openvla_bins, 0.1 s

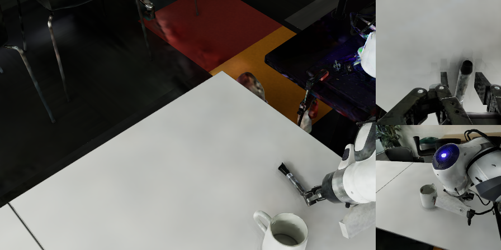R 314 173 1252, -24 23 94, -88 36 -31, 38. Camera 1078, 0 -66 -75

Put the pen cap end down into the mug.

128 128 128 128 128 128 111
